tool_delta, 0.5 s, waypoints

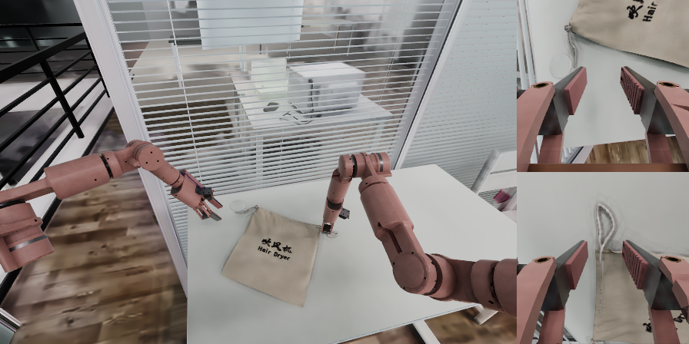R 230 656 557, 8 96 28, -29 29 -91, 40. L -137 607 575, 48 85 19, 1 21 -98, 40. Base. Camera 716, 0 61 79, 100 0 0

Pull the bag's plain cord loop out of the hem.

R500499505500500499492 L500500500500500500500 B500500500
